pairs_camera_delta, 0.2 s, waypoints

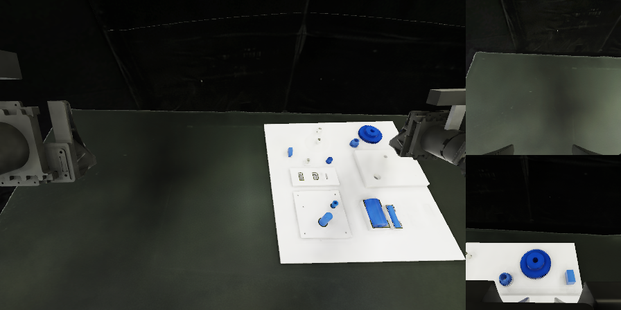R 407 -27 569, -1 -38 92, 100 -2 0, 31. L -260 11 365, 1 -25 97, 100 -2 -2, 73. Camera 539, -2 -56 -83

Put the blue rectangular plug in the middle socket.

R: position x=+34 y=-19 z=+24 rotation rx=+0.2 ry=-1.3 rz=-2.0 grip=+1 | L: position x=+0 y=+0 z=+0
